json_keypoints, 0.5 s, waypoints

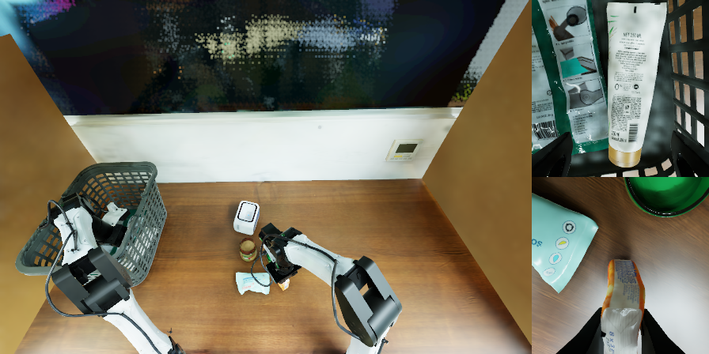R 256 -53 69, 0 2 -100, 51 -86 -2, 20. L 353 525 150, 19 -4 -98, -13 -99 2, 74. Camera -48 -7 894, 69 1 -73, 0 -100 -2
{"right": {"points": [256.3, -54.9, 189.3, 246.1, -35.7, 69.6, 266.5, -69.8, 69.0]}, "left": {"points": [330.8, 530.1, 267.8, 347.1, 478.0, 151.0, 359.5, 571.6, 149.2]}}

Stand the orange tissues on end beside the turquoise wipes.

{"right": {"points": [254.8, -56.3, 181.4, 244.3, -42.4, 61.5, 261.7, -71.6, 61.4]}, "left": {"points": [327.5, 532.6, 238.2, 333.7, 482.3, 119.6, 349.6, 575.7, 118.6]}}
